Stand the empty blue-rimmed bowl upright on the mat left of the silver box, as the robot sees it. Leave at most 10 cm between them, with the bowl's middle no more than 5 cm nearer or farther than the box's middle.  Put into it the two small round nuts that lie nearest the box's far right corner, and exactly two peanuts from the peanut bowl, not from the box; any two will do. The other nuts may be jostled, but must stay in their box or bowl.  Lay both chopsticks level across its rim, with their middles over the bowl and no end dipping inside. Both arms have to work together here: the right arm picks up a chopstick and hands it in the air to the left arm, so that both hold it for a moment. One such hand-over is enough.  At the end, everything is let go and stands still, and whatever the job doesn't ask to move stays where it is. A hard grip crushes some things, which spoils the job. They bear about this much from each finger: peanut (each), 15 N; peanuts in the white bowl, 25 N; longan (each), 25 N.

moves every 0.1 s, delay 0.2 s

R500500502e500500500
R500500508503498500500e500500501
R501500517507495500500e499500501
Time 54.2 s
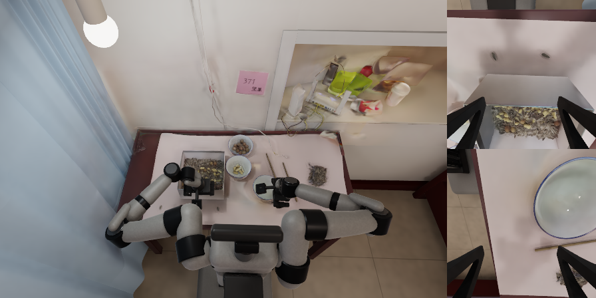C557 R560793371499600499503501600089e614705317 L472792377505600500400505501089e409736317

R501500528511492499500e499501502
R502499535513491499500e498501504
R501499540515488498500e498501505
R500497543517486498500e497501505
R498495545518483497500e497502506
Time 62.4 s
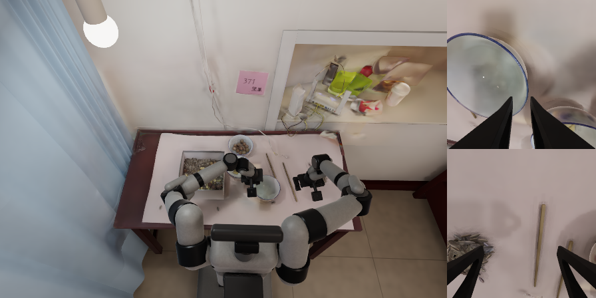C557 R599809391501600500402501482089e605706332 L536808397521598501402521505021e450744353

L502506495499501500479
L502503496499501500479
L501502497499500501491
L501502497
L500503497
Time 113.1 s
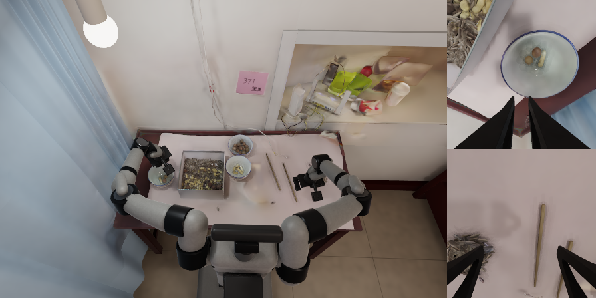C557 R599809391501600500402501482089e605706332 L424793420498599513420506440017e420708337

L563504532502489496500e519512522
L566502527501488496500e521512521
L568499522499488495500e522511521
L569499516497488495500e524510521
L569499508495488495500e526509520
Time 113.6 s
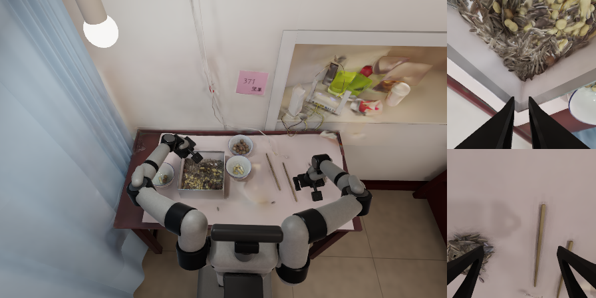C557 R599809391501600500402501482089e605706332 L454796435502599516434514426017e429714347

L569498501493489495500e526508518
L565496496492490495500e525507516
L560495492492490495500e524505514
L553495488491491496500e522504512
L546495486491493497500e519503510
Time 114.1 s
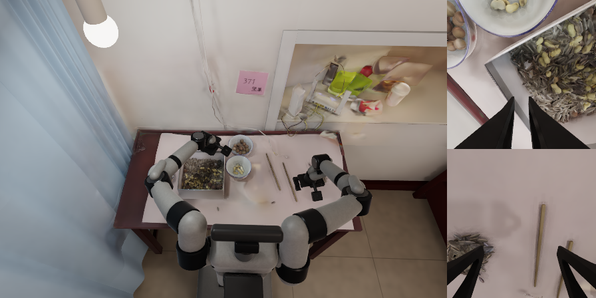C557 R599809391501600500402501482089e605706332 L487796436509599507453510412017e441719355

L537495487493495498500e516502507
L526495490495497499500e512501505
L514496493496498500500e507500503
L504497498e503499501
L500497500
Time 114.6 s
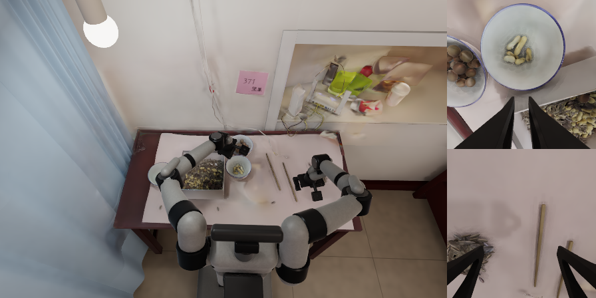C557 R599809391501600500402501482089e605706332 L506795429513599496462502408017e449721359

L499497501
L498497501
L498497501
L497497501
L498498501
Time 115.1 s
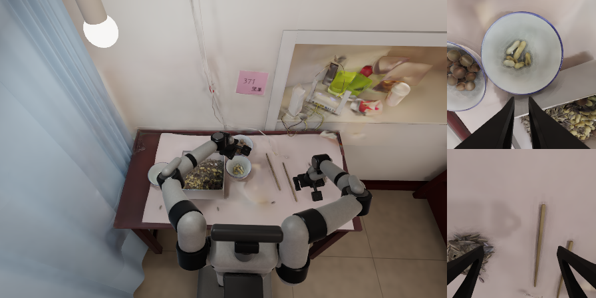C557 R599809391501600500402501482089e605706332 L508795429513599495462501408017e450721359

L498499501
hold
hold
hold
hold
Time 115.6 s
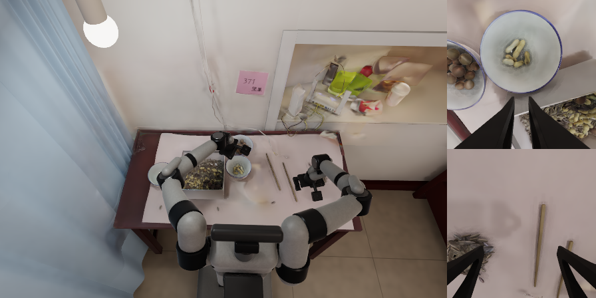C557 R599809391501600500402501482089e605706332 L507795429512599495462500408017e451722359

L504516496501499503500e506508501
L514550487502497511500e521525503
L528575477505498516500e535539504
L534568471504501512500e533538501
L523531484502502504500e517520499
L507501503
L498496508
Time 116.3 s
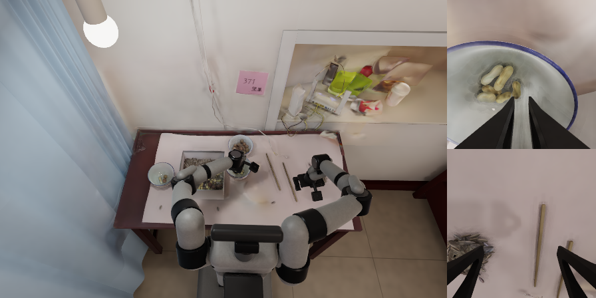C557 R599809391501600500402501482089e605706332 L514817420495600499465497406017e460732360

L499500503
L499501501
hold
hold
hold
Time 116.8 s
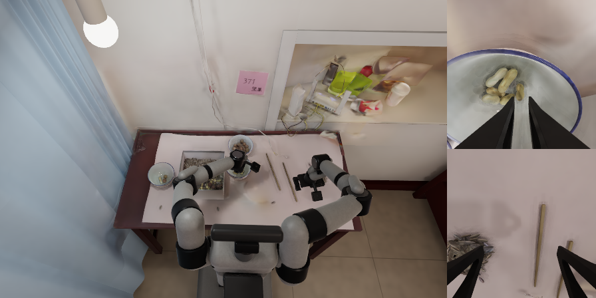C557 R599809391501600500402501482089e605706332 L515817421495600501466499406017e462733360

hold
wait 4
L499506500
L499512500
L499513499
L502511497
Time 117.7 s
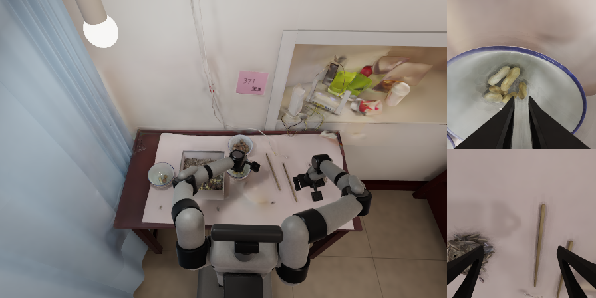C557 R599809391501600500402501482089e605706332 L515818422494600503466501406017e462733360

L504507499
L503507500
L502508499
L501508499
L503505499
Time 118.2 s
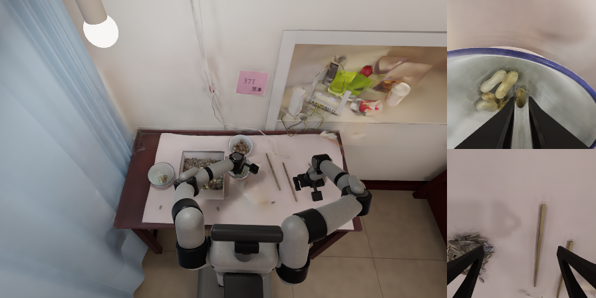C557 R599809391501600500402501482089e605706332 L514822422494600502466500406017e463735359

L503503500
L503501500500500499493
L502500500500500499493
L501501499500500499495
L502500499
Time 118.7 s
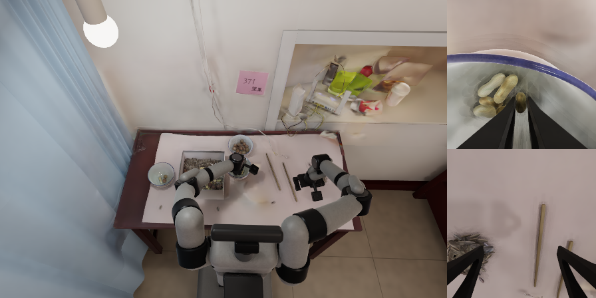C557 R599809391501600500402501482089e605706332 L514824422494600503466500406013e463736359

hold
hold
L500498500
L500495500
L500483500
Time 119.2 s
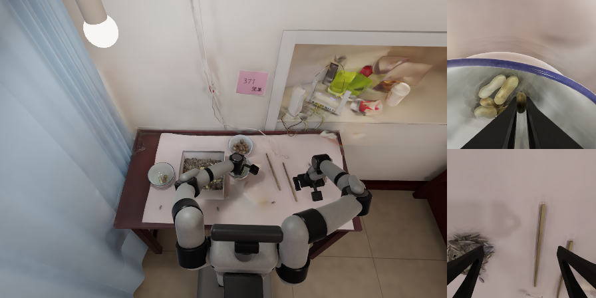C557 R599809391501600500402501482089e605706332 L514824422495600503466501406011e463736359

L501473500
L499462501
L497458500
L496458499
L496458500
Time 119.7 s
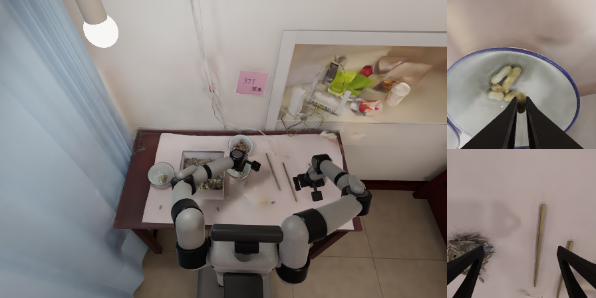C557 R599809391501600500402501482089e605706332 L516813422497600503466502406011e460731360

L496458500
L497457500
L497473500
L498489501
L498500498
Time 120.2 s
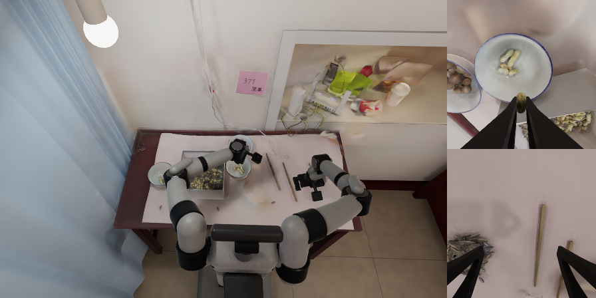C557 R599809391501600500402501482089e605706332 L515795421496600503465501406011e456721360

L498502497
L498502497
L498502497
L498502498
L498501498
hold
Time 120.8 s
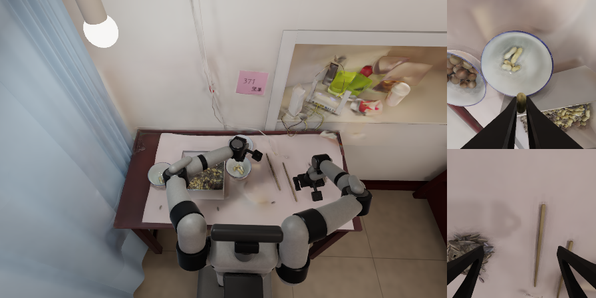C557 R599809391501600500402501482089e605706332 L515791422496600504465502406011e455719360

hold
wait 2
L500500501e501500500
L495501505501502501500e499499500
L489501510502503501500e496499499
L480502515504504501500e491499497
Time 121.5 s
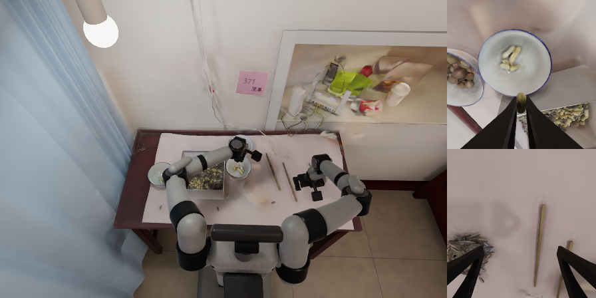C557 R599809391501600500402501482089e605706332 L515792422495600503465501406011e455719360

L472502521506505502500e487498496
L466501526507506502500e486497495
L462500527507507502500e484497494
L457500526508508502500e482496492
L452501523507509502500e480496491
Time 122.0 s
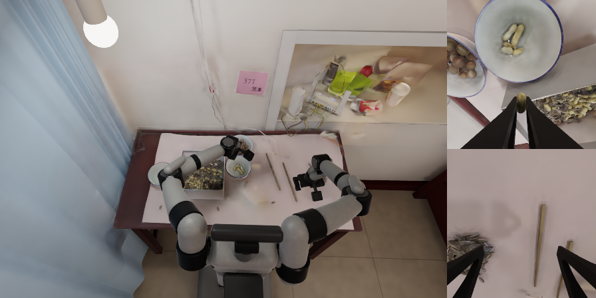C557 R599809391501600500402501482089e605706332 L504793429493599509456505411011e450718359

L448502520506510503500e479496490
L445500518506510503500e479495489
L443501513505511503500e479494488
L441501507504511503500e479494487
L439500502502510503500e479493486
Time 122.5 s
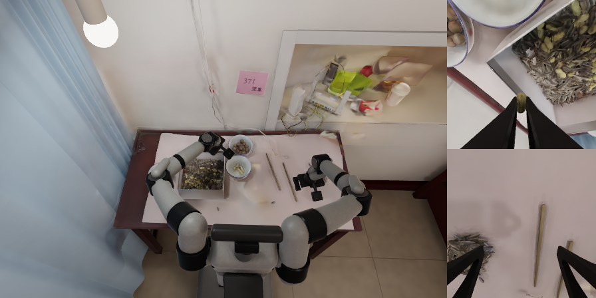C557 R599809391501600500402501482089e605706332 L482794438492598520439511422011e441716354

L440500496501511502500e480493486
L441499491500511501500e481492485
L441499485498510501500e482492485
L443498481497509501500e483492485
L447497477496508501500e485492485
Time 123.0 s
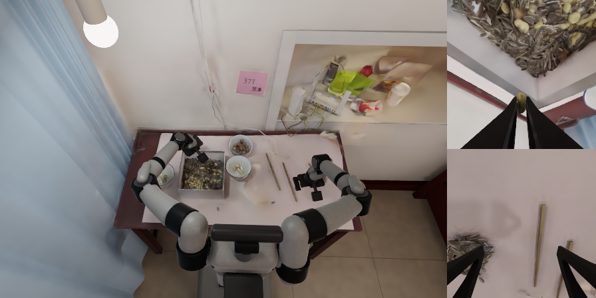C557 R599809391501600500402501482089e605706332 L454794437493597522423508436011e431712348

L451497473495508500500e486492485
L455496472495507499500e487493486
L460495472495505499500e489493487
L465494473495504499500e491493488
L471494476496504498500e492494490
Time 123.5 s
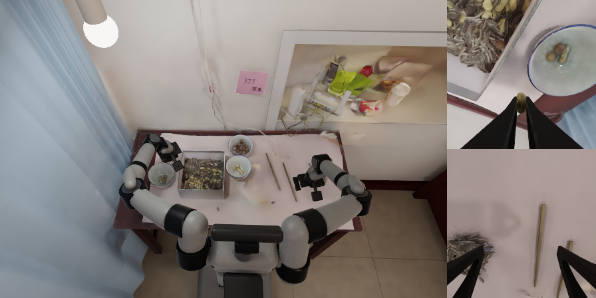C557 R599809391501600500402501482089e605706332 L430793424495599513415502448011e424708341

L476494481497503498500e494495492
L483496486e496497494
L491498492499501499500e497498496
L496499497e499500499
hold
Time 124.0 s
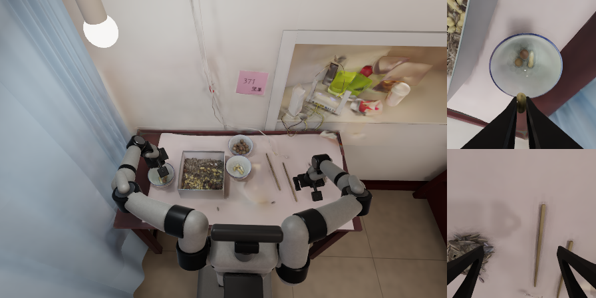C557 R599809391501600500402501482089e605706332 L418791414496600507412500452011e421706337

hold
hold
hold
hold
hold
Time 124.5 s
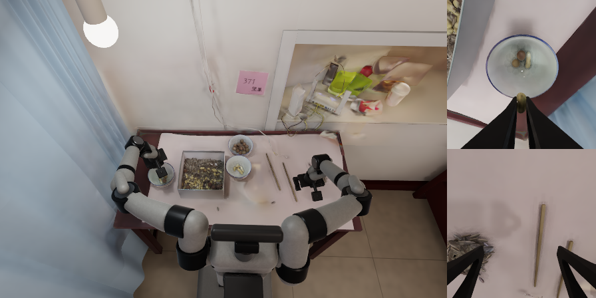C557 R599809391501600500402501482089e605706332 L417791414497600506412500453011e421706337

hold
R493509500500500500460 L495514497498500503500
R485517499500500500460 L490528494496499506500
R483520498500500501460 L491532493495499506500
R482522496499500501477 L492532493495500506500
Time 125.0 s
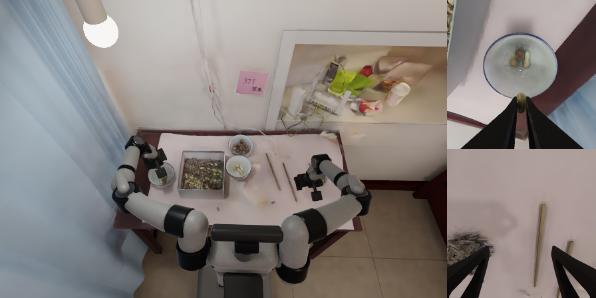C557 R598811392501600501402502482065e604707333 L416793414494600505412498453011e421707338

R483523497499500500493 L489531495495499507500
R483521497 L490529495495499506500
R491520498 L495533496497500504500
R499518499 L500535499
R502517498 L502533499
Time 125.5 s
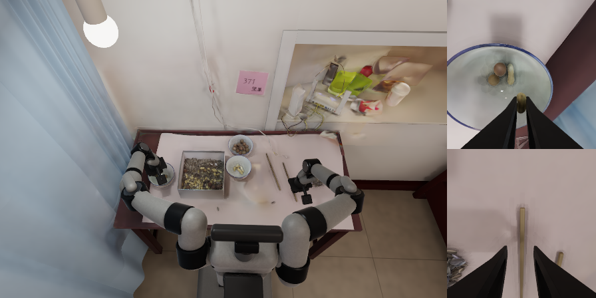C557 R590820391500600500402500482032e602713336 L411809411484599498413485453011e424716342

R500510500 L503520499
R499506501 L502507501
R499504502 L500501503
R500504501 L499500503
R500504501 L499501502
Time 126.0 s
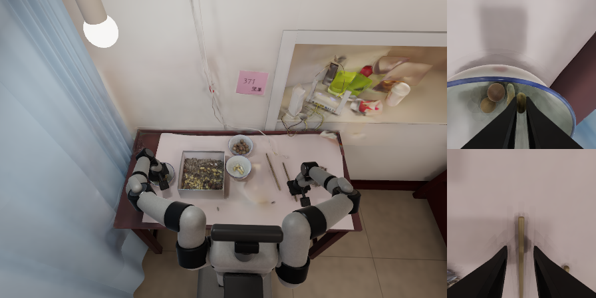C557 R590826391501600500402501482032e601716337 L411820410484599496413484454011e427723345

R500504501 L500501502
R500503501501500500468 L500500502501499500507
R500502500500500500468 L500500502500499500507
R500501500500500500482 L499500501500500500505
R501501500500500500495
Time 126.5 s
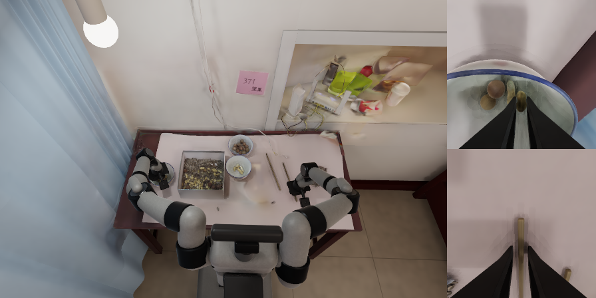C557 R590827391501600500402501482012e601717337 L411820411483599497413484453014e427723345

R501501500500500500495
R501501500500500500495
R500495500 L501485500
R500489500 L500470500
R500487500 L495464501
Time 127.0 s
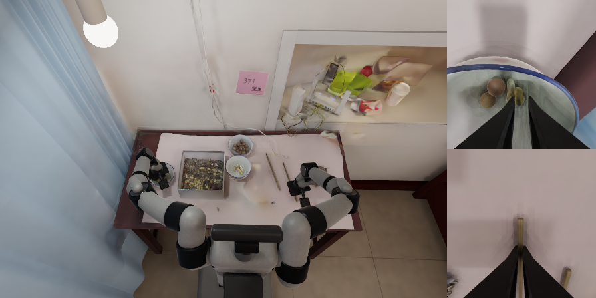C557 R590827391501600500402501482006e601717337 L411820411483599497413484453017e427723345

R501488501 L492463505504499499513
R502493498 L496471501504500496513
R501495497 L496477499504500495508
R501497498 L497487498502500497500
R501497499 L499488500502500498500
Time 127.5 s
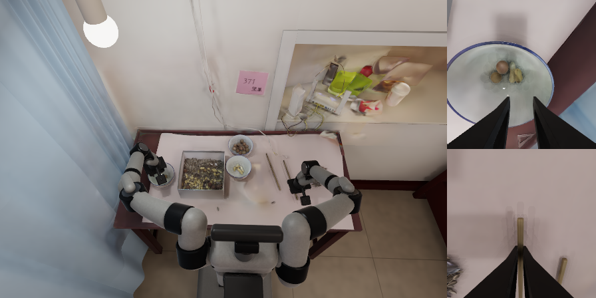C557 R590823392500600501402501482006e602715337 L411806411488599501413490452028e423714341

R501497498 L501487501502501497500
R500496498 L500487501502501497500
R500496498 L498488501502500498500
R500497498 L499489502502500498500
R501498498 L500490502
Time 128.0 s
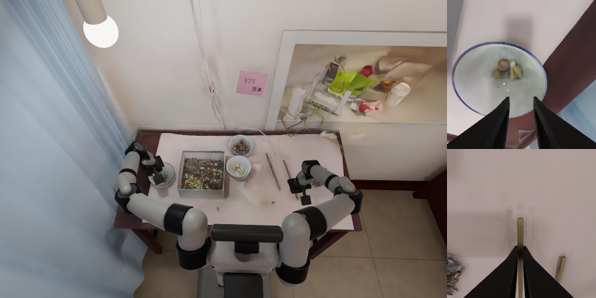C557 R590822392500600501402501482006e602714336 L411802410493600503412495453029e421711338

R501498498 L500491502502500498500
R501498498 L500491502
R501498498 L499491501502500498500
R500498499 L500492502
R500499499 L500494502
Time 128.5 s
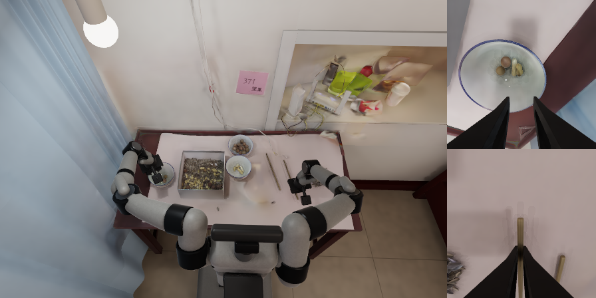C557 R590821392501600501402501482006e602714336 L411799410495600505412498453029e420710337

L500496502
L500496502
L500496502
L500497502
L500498501
hold
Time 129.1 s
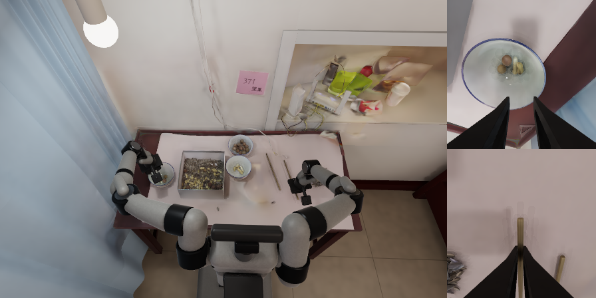C557 R590821391501600500402501482006e602713336 L411798410497600505412499453029e420709336

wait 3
R489498500500500503495e500499500
R460490498499499510495e500497500
R422477495498498519495e500495501
R395461488497497526495e499493501
R385446481495496529495e499491501
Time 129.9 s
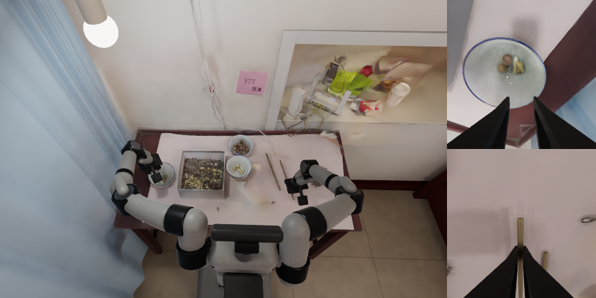C557 R580819390491600499402491482006e603713336 L411797410497600506412500453029e420709336

R391438471493495529495e499491501
R408437467493495525495e500491500
R431446467493495519495e500493500
R461465480496497511495e500495500
R487486495499499504495e500498500
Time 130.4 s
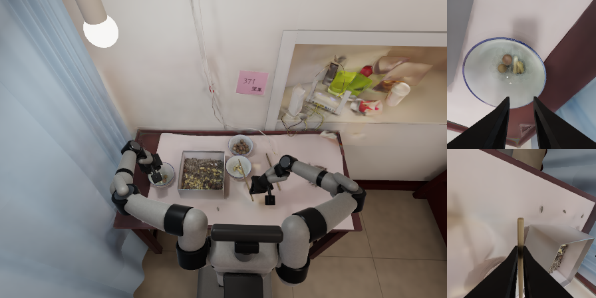C557 R526792377447583486420445478006e602709336 L411797410497600506412500453029e420709336

R499497502
R501499504
R500500504
R500500504
R500499504
hold
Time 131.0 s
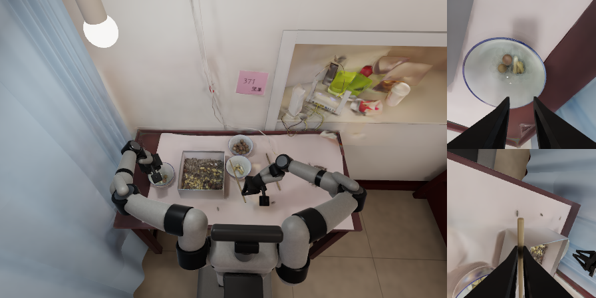C557 R519785373442579482424439478006e602708336 L411797410497600506412500453029e419709336

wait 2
L504500502e500499499
L516499507503502499500e500499499
L532499513506504497500e499498498
L549499516507506494500e499499498
L563499515508507492500e500499498
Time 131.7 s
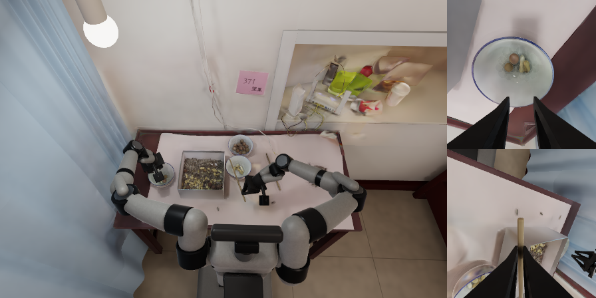C557 R519785374441579483424439478006e602708336 L416796413499600509411503455029e419709336

L577497511509507490500e499498497
L586495503509508487500e499498496
L591489496508507485500e499498496
L591486487507506485500e499497496
L591483478505506484500e499498496
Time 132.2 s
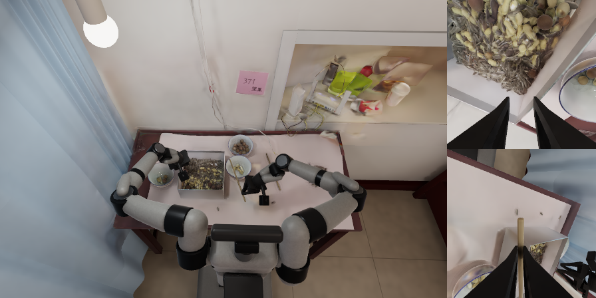C557 R519785374441579483424439478006e602708336 L453794417520595523409527468029e419708334

L585481471503505484500e499498496
L574480468502503485500e499498496
L563481466500502487500e499498496
L549483470499502489500e499498497
L535486477500501491500e500498498
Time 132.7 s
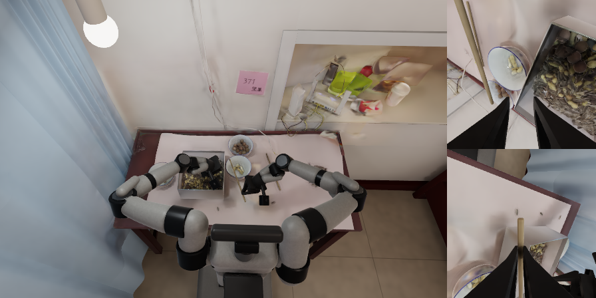C557 R519785374441579483424439478006e602708336 L497784404548584527418553478029e418706333

L519492485500500495500e499499498
L506499493e500500499
L500502499
L499503499
L499503499
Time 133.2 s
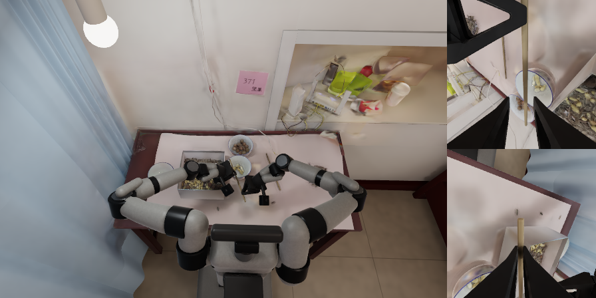C557 R519785374441579483424439478006e602708336 L510778395557578525425562479029e418706332

L499503499
L499503499
L499502499
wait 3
L504509502
L507517504
L511518504
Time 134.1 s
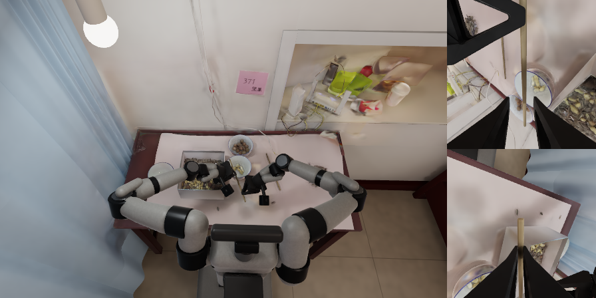C557 R519785374441579483424439478006e602708336 L509779395557578525425562479029e418706332

L512518502
L510512503
L508509502
L504505501500500500477
L502502500500500500477
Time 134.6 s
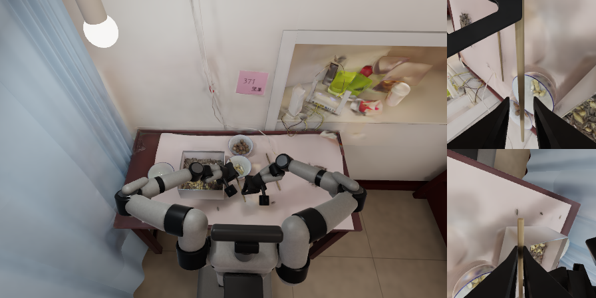C557 R519785374441579483424439478006e602708336 L513785397557578525425562478029e420711336

L501501500500500500489
L501501499
hold
hold
L500501500500500500507
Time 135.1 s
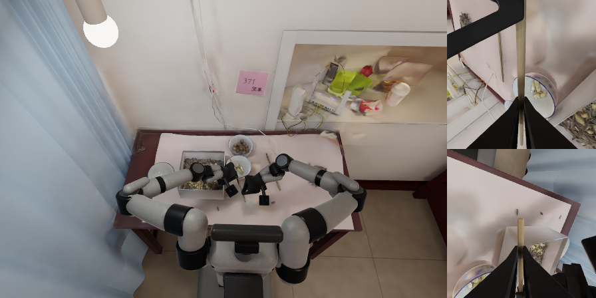C557 R520785374442579483424439478006e602708336 L514786397557578525425562478006e421712336

hold
hold
hold
R500500499500500500516
R500500500500500500517
R500500499500500500514
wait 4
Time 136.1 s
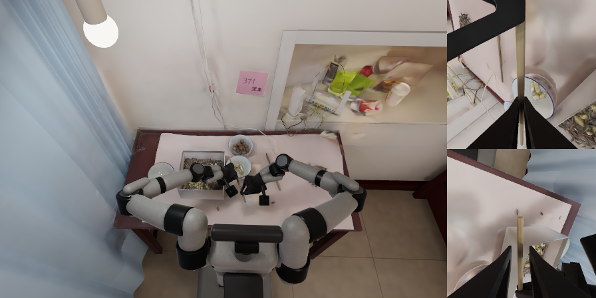C557 R520785374442579483424439478021e602708336 L514786397557578525425562478006e421712336

R504495502
R507491503
R508490503
R506490502
R504492501
R503493501
R503494501
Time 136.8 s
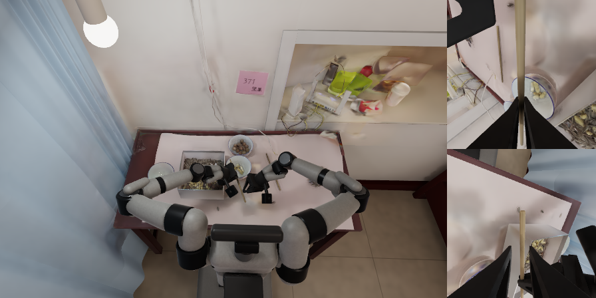C557 R523782375442580484423440479021e603705335 L514786397557578525425562478006e421712336

R503494501
R503494501
R503494501
R502496500
R500498500
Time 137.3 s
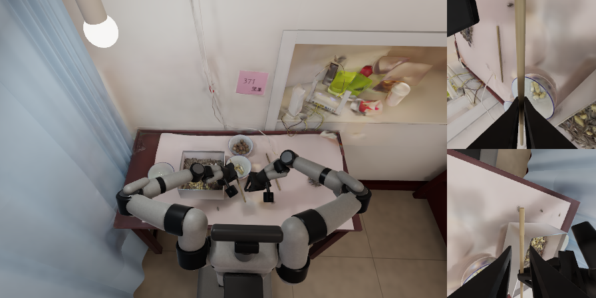C557 R524780375442580484423440478021e603704334 L514786397557578525425562478006e421712336

hold
hold
R499498499
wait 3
L497502503500501501500e500500501
L486504513502501504500e501500502
L471507526504501508500e501500502
L454509538506501511500e501499503
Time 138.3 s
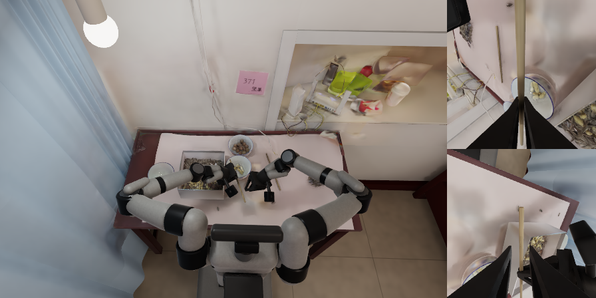C557 R524779375442580484423439478021e604703334 L513787398556579525424561478006e421713337

L440512543505502514500e502499505
L426512544503501516500e502499505
L415508542502500517500e502499505
L405507534499498519500e502498505
L400506522496496518500e502498505
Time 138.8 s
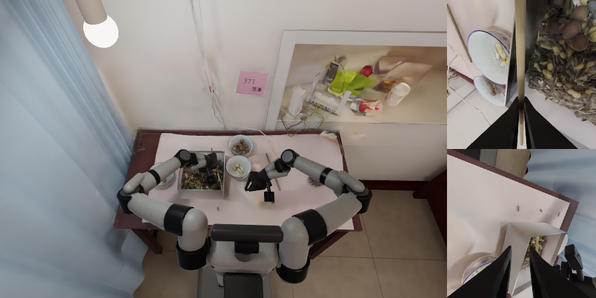C557 R524779376442580484423439478021e604703334 L484792418538588530411544485006e422712339

L400502510493495517500e502498505
L404498498491494515500e502498505
L414497488489493512500e503498505
L428498480489493509500e503499505
L444498478490494506500e502499504
